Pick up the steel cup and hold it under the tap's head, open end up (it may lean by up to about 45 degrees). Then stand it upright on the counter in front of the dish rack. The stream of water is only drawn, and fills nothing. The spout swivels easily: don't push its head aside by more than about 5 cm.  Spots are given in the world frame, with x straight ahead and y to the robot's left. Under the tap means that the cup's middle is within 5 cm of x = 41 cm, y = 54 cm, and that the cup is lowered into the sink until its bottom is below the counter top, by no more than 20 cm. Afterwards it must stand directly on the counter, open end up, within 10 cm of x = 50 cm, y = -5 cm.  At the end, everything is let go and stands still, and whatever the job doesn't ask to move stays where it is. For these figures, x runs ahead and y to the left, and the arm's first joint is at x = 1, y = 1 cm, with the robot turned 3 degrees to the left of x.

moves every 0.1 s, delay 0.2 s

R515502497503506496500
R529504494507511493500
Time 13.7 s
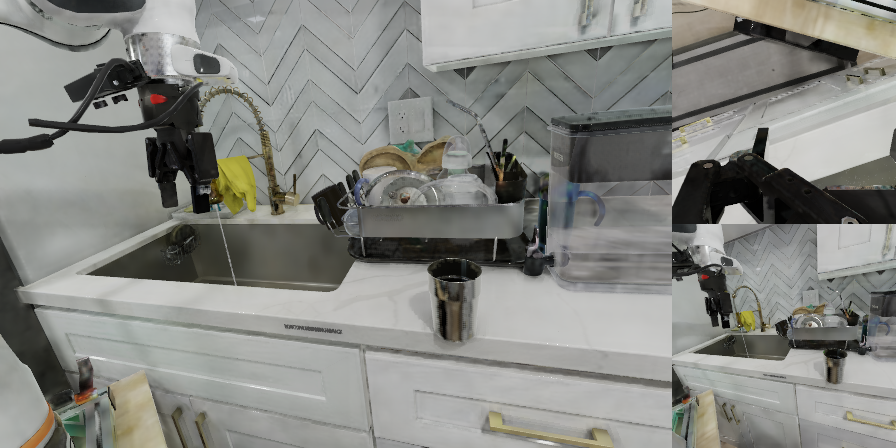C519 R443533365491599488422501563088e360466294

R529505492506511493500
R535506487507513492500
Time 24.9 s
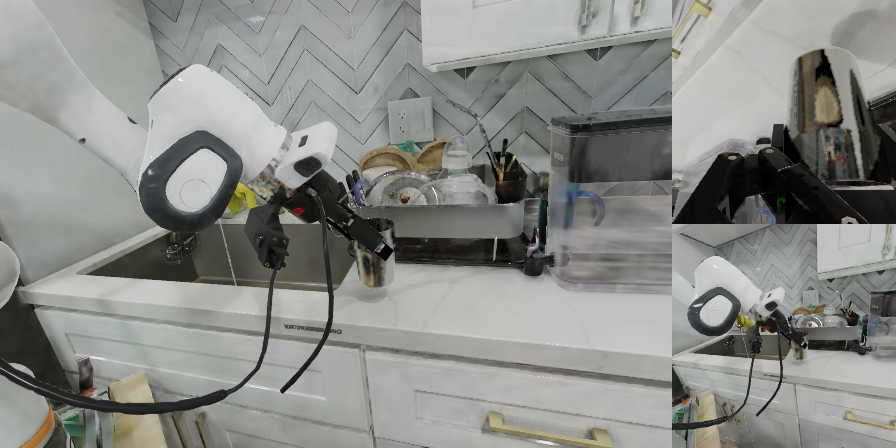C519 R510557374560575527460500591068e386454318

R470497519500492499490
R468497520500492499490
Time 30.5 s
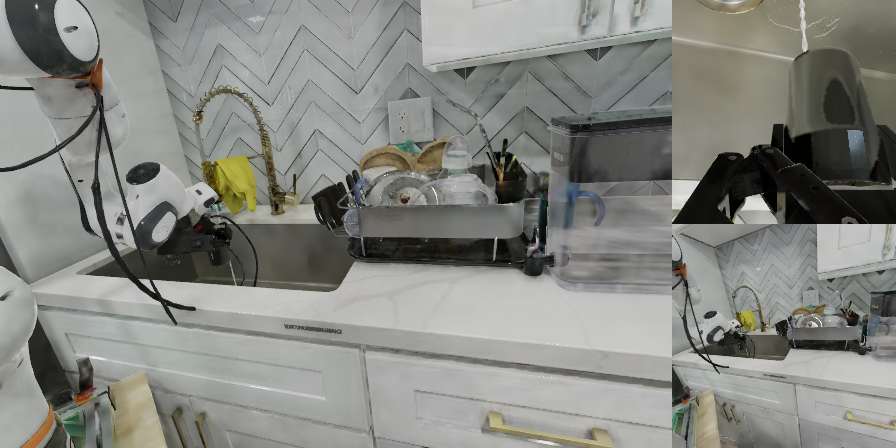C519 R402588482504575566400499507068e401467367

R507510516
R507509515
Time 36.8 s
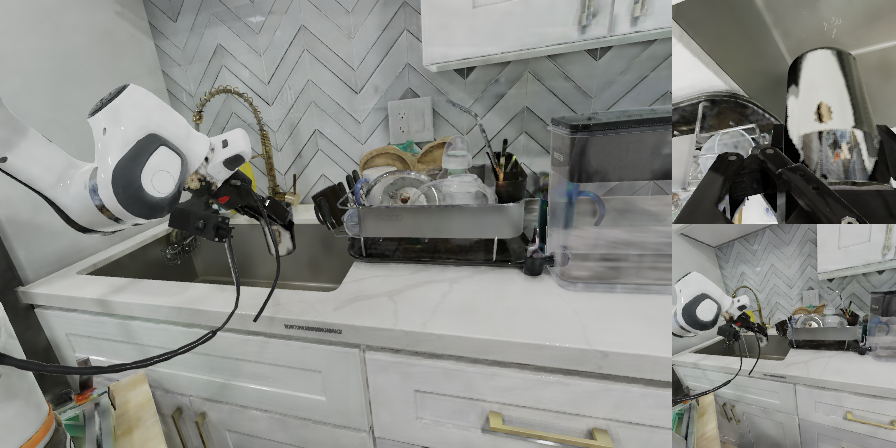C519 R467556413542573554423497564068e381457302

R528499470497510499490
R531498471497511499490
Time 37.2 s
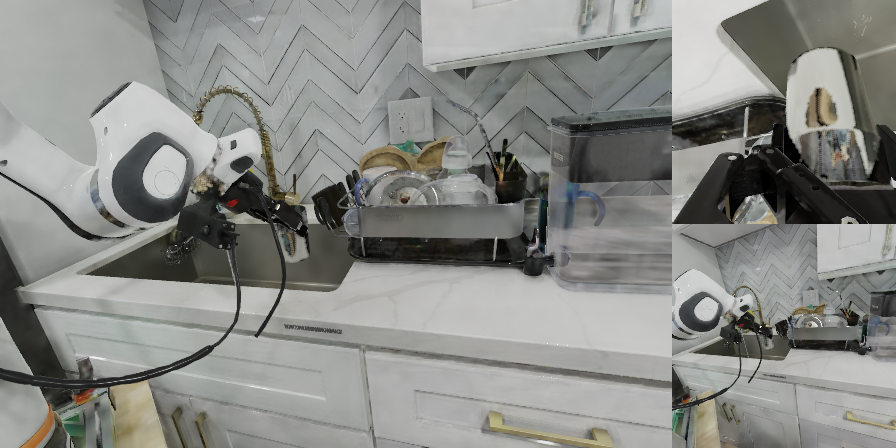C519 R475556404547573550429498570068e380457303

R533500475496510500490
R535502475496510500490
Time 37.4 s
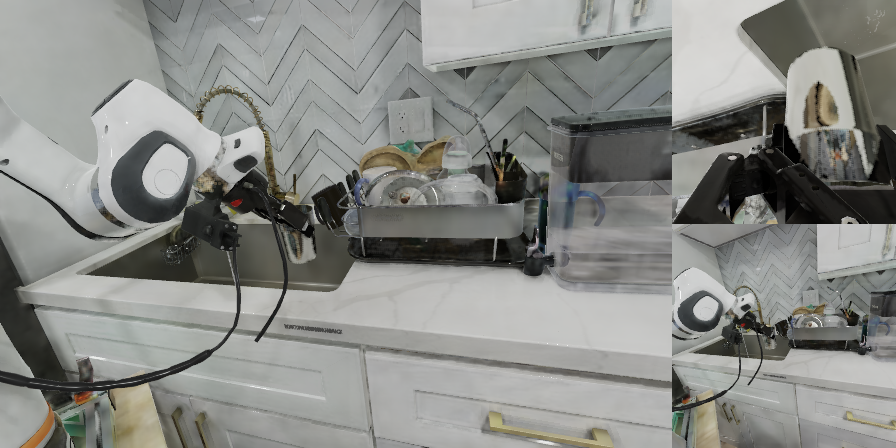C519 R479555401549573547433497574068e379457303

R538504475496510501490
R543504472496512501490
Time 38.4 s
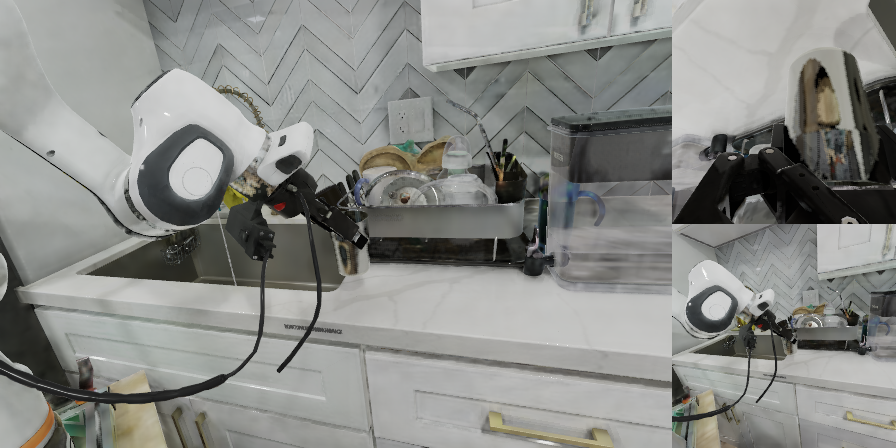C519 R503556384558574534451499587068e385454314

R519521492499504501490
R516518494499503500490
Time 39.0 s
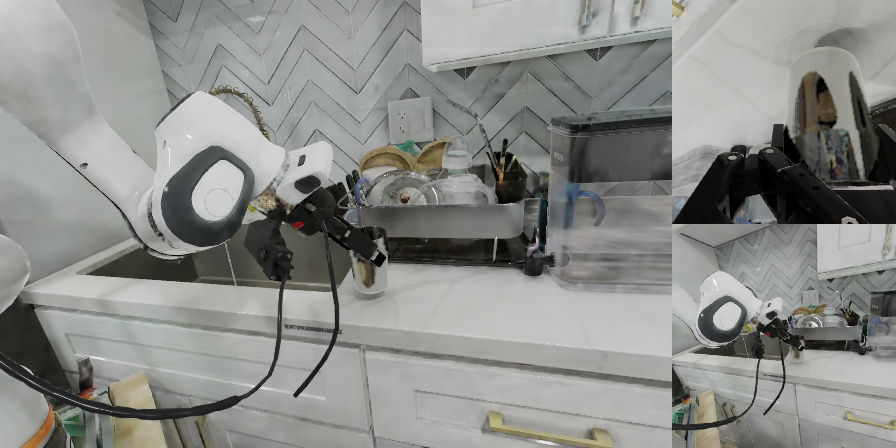C519 R509563380560574531455500589068e393454324

R505512499
R504513499
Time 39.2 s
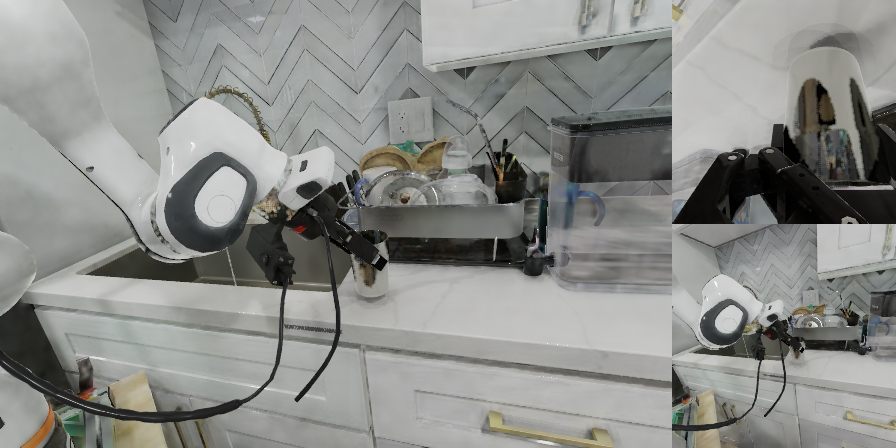C519 R509565381560574530455500589068e394454326

R503510498
R502508498
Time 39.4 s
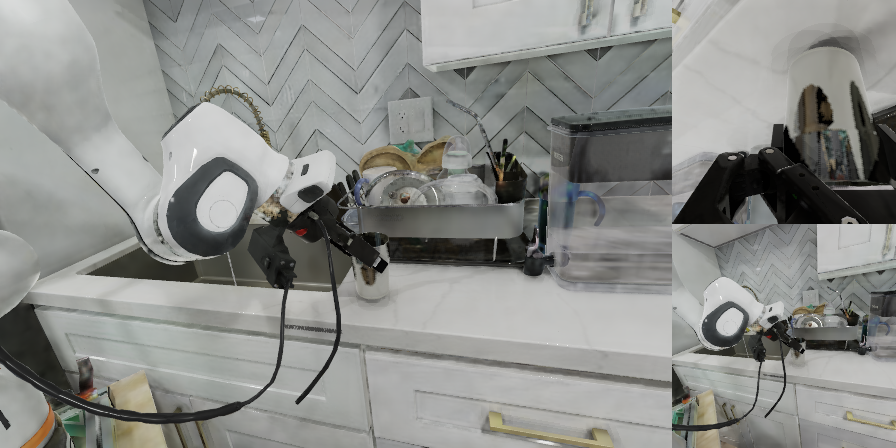C519 R509566381560574530456499590068e395454327

R502505497
R502504497
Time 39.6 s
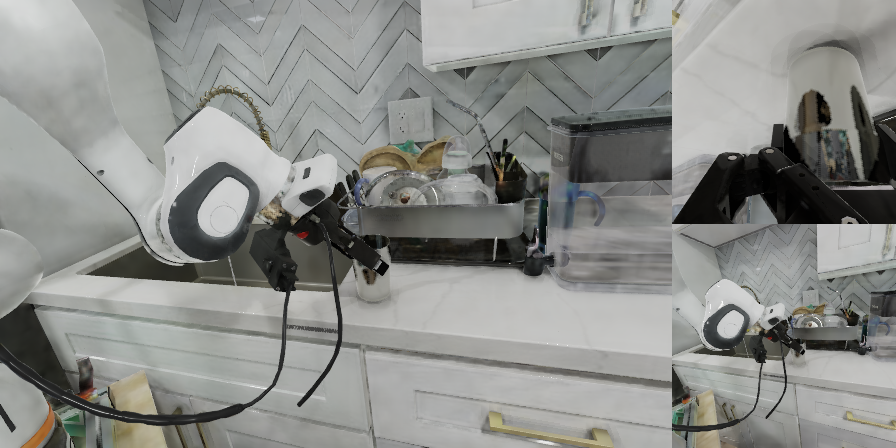C519 R510567381560574530456499590068e397454328

R502503497
R502503497
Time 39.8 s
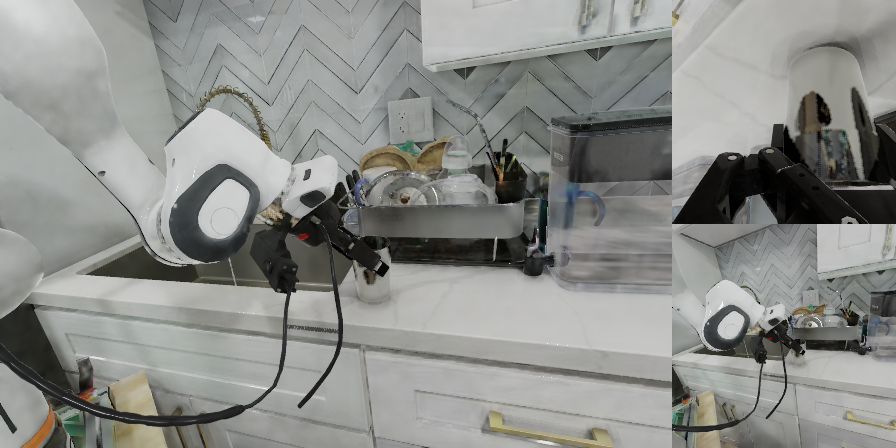C519 R510567381560574530456499590068e397454328

R502503498
R501502499
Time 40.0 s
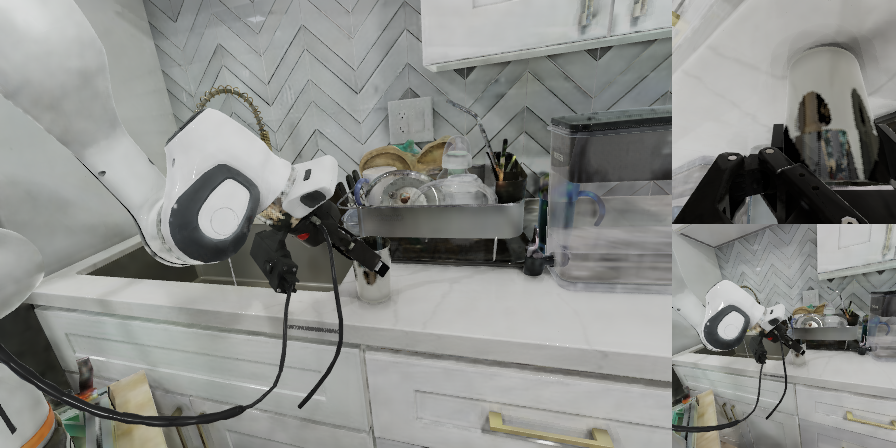C519 R510567381560574530456499590068e397454328

hold
hold
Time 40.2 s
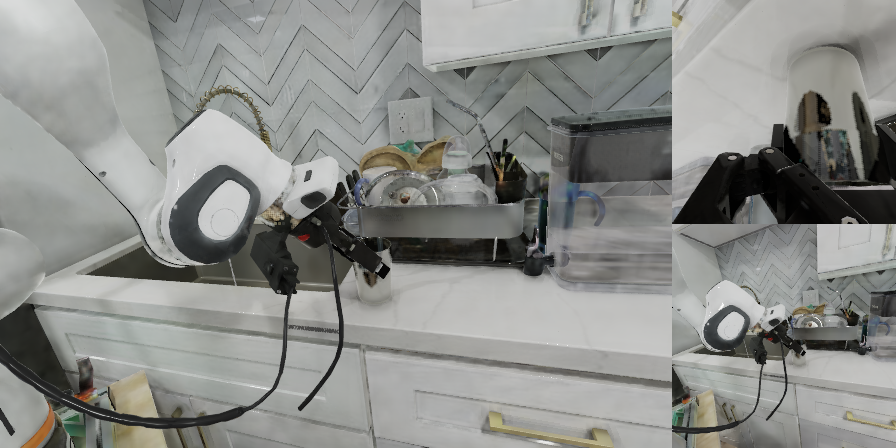C519 R510568380560574530456500590068e397454329

hold
R500501500500500501520
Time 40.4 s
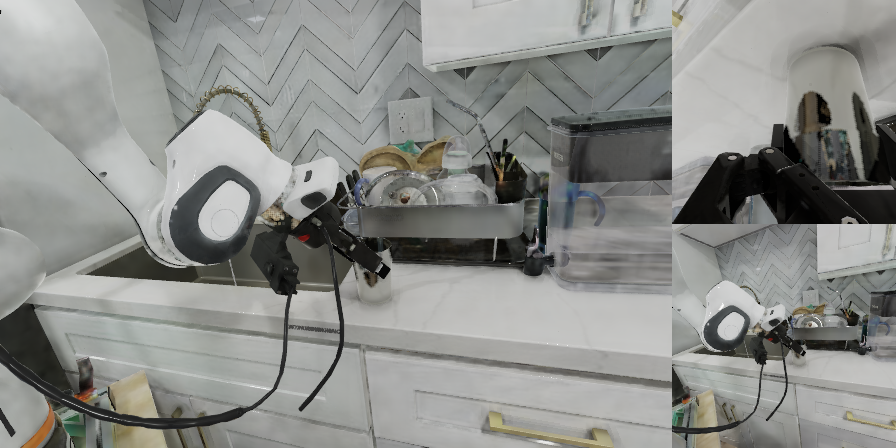C519 R510568380560574530456500590068e397454329

R500501500500500501520
R500500500500500501520
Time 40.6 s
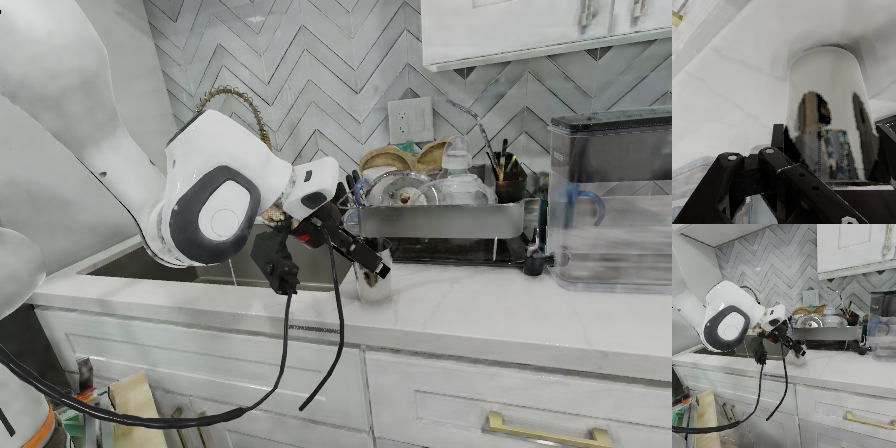C519 R510568380560574530456500590068e397454329

R499500500500500501514
R495491499500500501505
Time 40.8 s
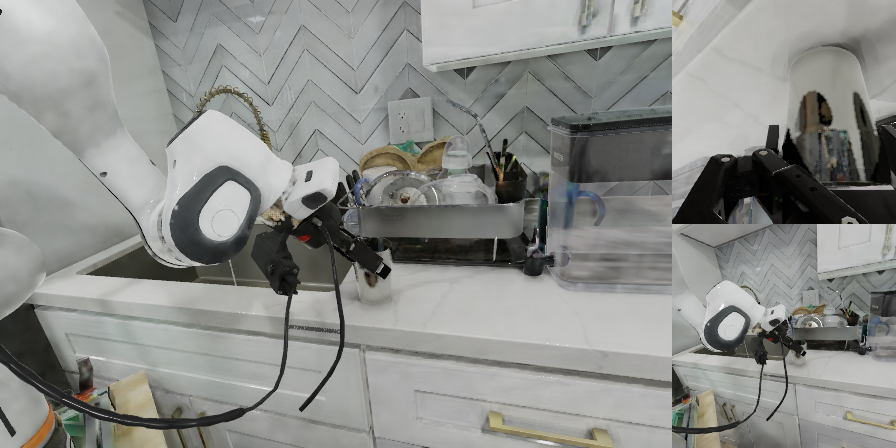C519 R510568380560574530456500590078e398454329

R491483498
R483465493
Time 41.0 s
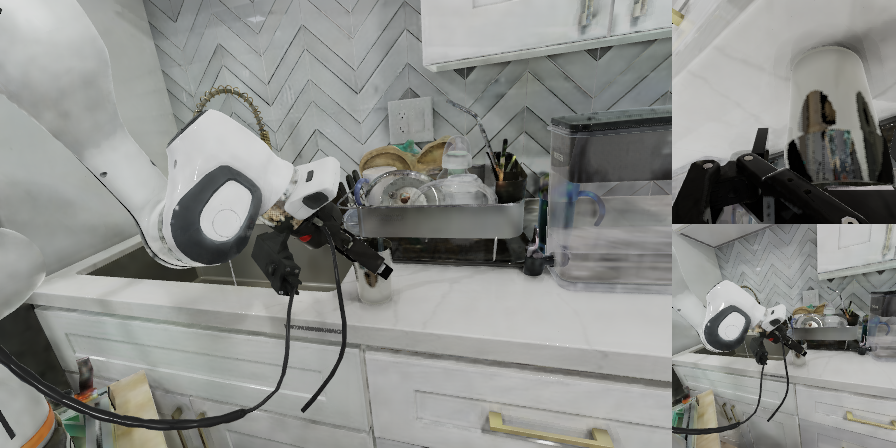C519 R510568380560574530455500589088e398454328

R477449489
R470436487
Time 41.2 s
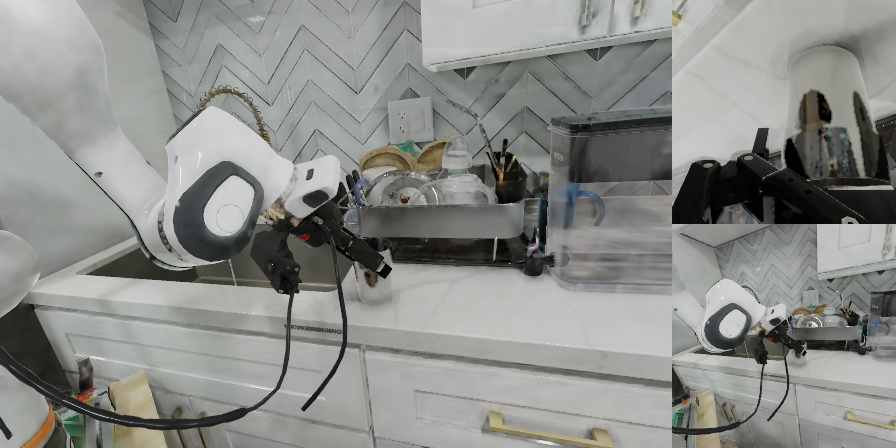C519 R510567380559575531454500589088e397454325

R463429488
R465447491
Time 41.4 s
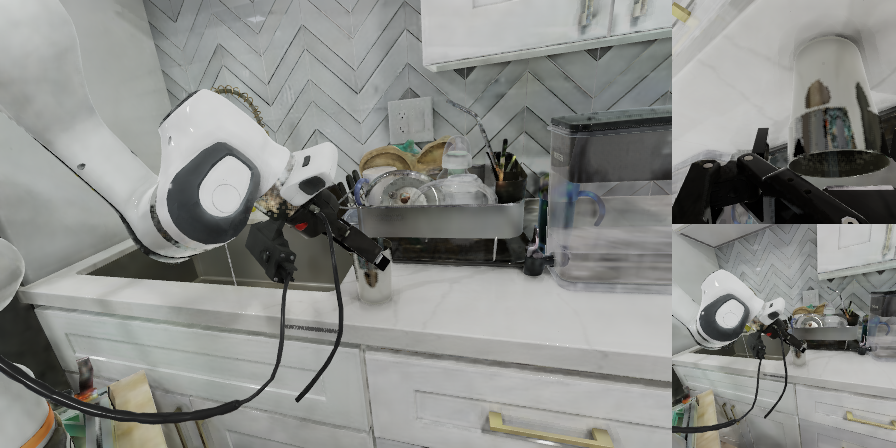C519 R509561378559575529454501589088e391454319

R469470493
R476491495
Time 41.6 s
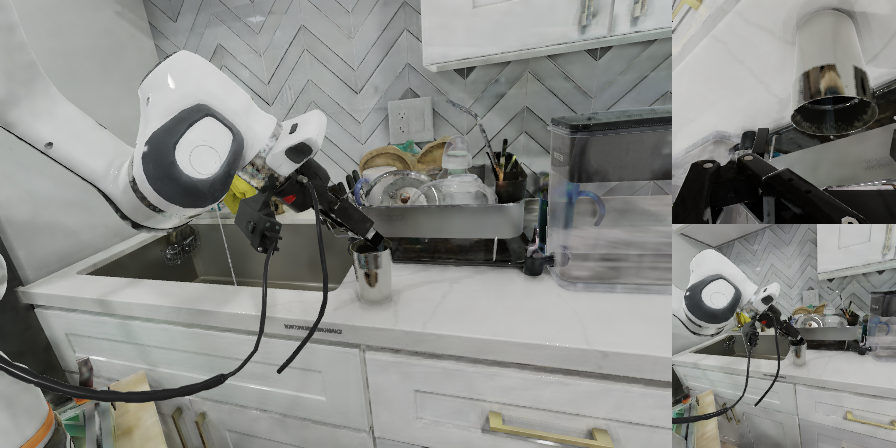C519 R507551377560575528456501590088e383455309

R483503497
R488505499
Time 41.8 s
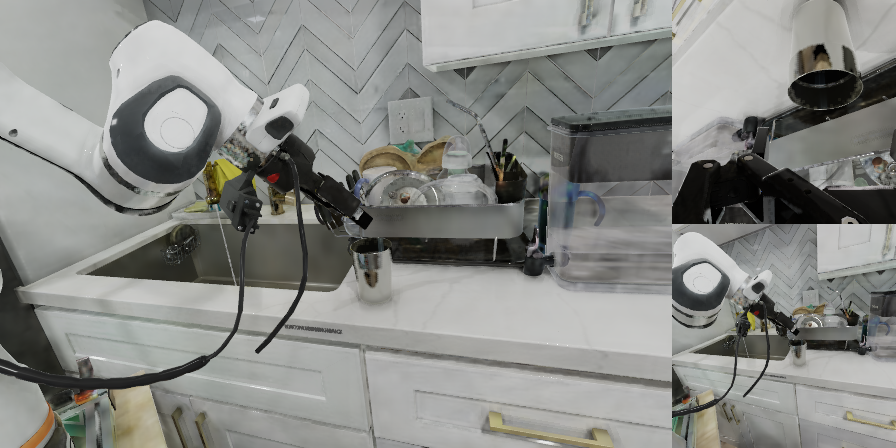C519 R504545376561574529457501590088e376458302

R490504500
R492501500
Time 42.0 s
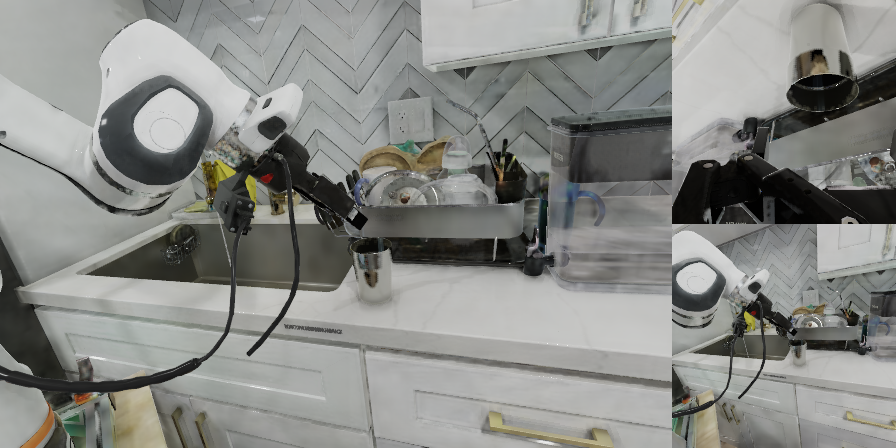C519 R502545375561574529456500590088e375459300

R494499500
R496498500
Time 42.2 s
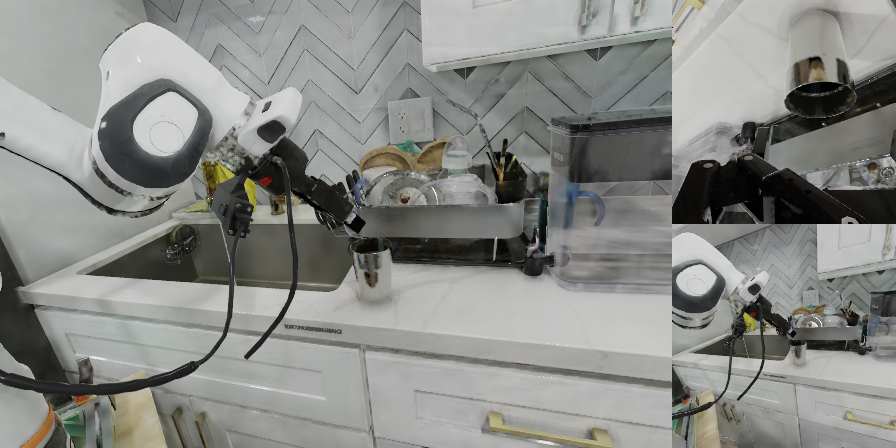C519 R501546375560575529456500590088e374459300

R498498500
hold
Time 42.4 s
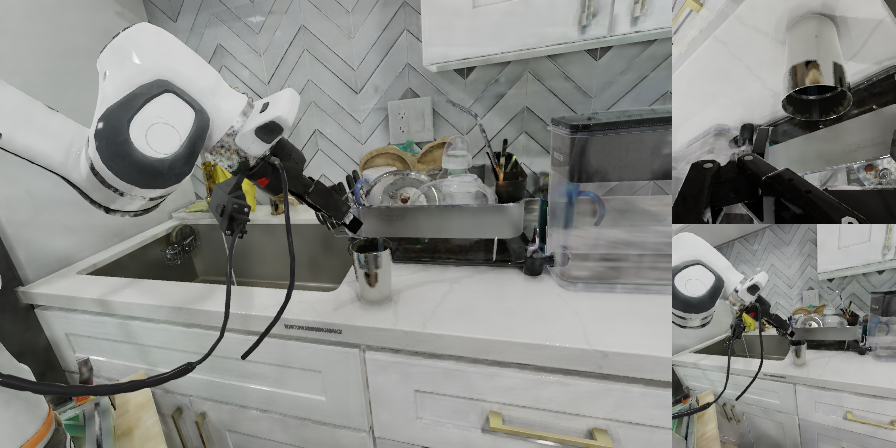C519 R500546375560575530456500590088e374459299

hold
hold
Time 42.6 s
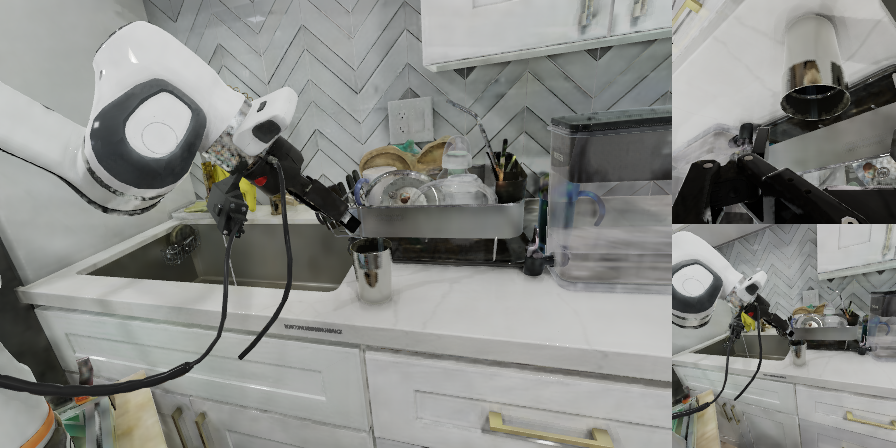C519 R500545375560575530456500590088e373459298

hold
hold
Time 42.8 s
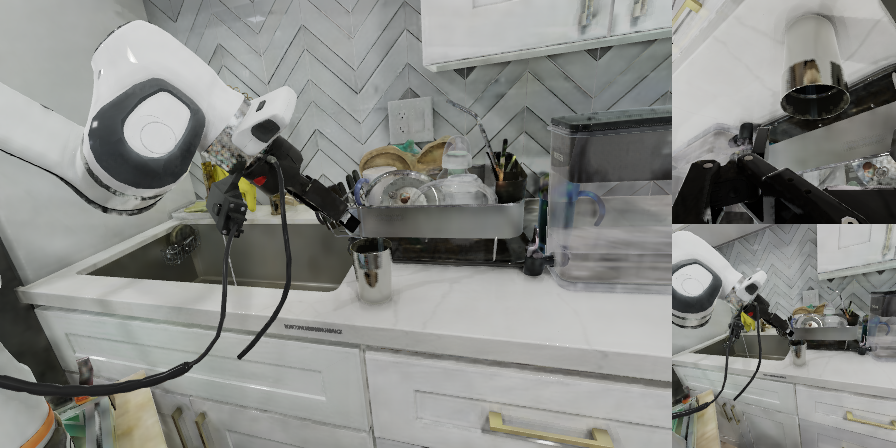C519 R500545375560575530456500590088e373460298

hold
hold
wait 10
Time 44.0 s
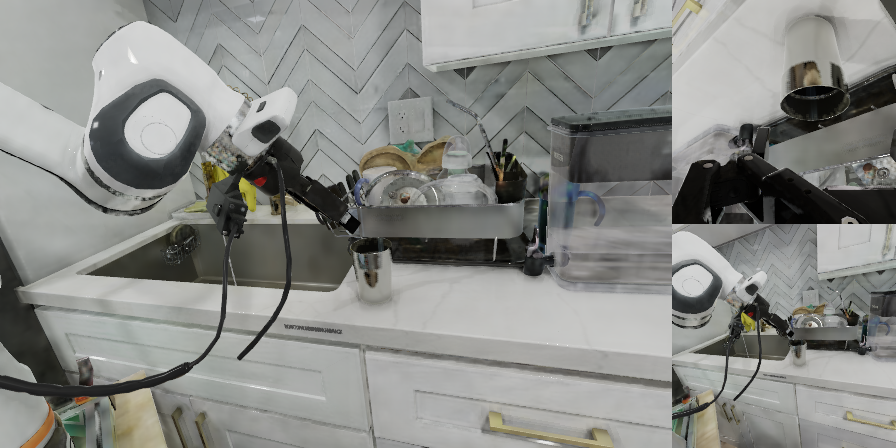C519 R500546375559575530456500590088e373459298

hold
hold
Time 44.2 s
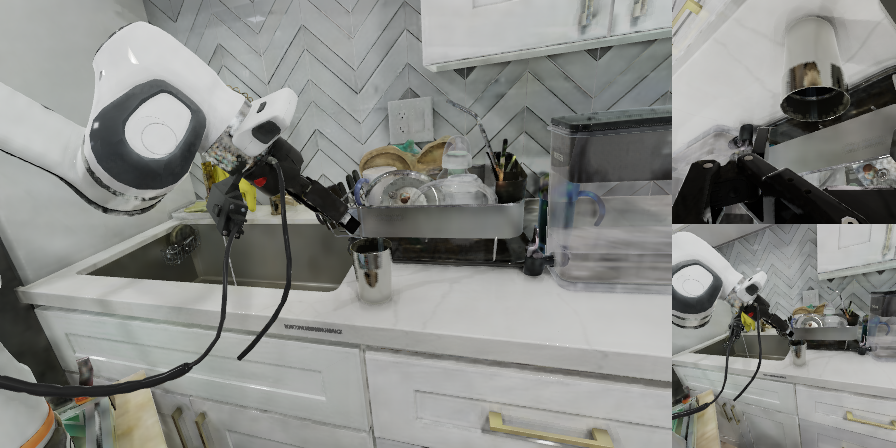C519 R500546375559575530456500590088e373459298

hold
hold
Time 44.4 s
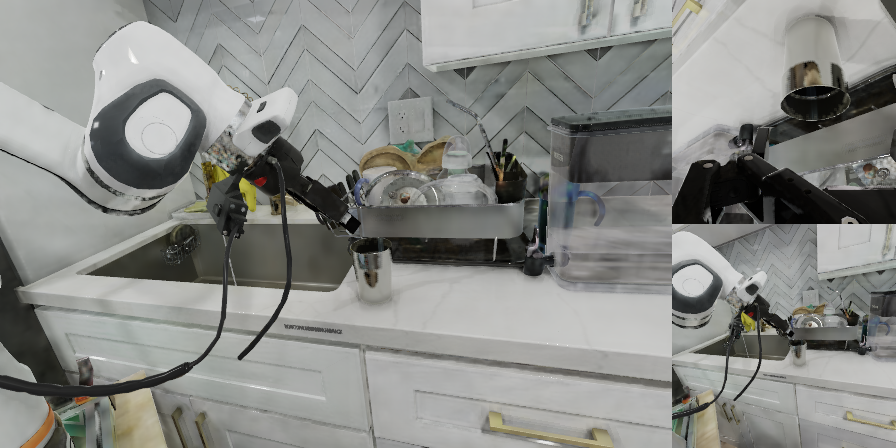C519 R500546375559575530456500590088e373459298

done
